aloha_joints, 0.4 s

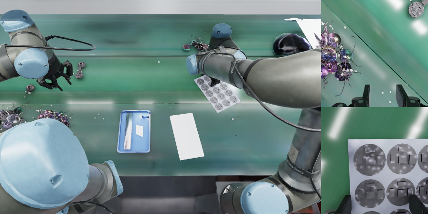R joints -72 -121 -102 -53 91 81, 593 -267 7, -10 -5 -99, -89 -45 11, 80. L joints -64 -86 -115 -70 90 -19, 445 388 190, 0 0 -100, 71 -71 0, 38. Camera -2 2 872, 45 -1 -89, -1 -100 1
[-1.119, -1.506, -2.015, -1.221, 1.579, -0.338, 0.44, -1.255, -2.106, -1.773, -0.930, 1.581, 1.409, 0.91]

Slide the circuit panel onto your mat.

[-1.119, -1.506, -2.015, -1.221, 1.579, -0.338, 0.44, -1.269, -2.057, -1.852, -0.896, 1.579, 1.395, 0.91]
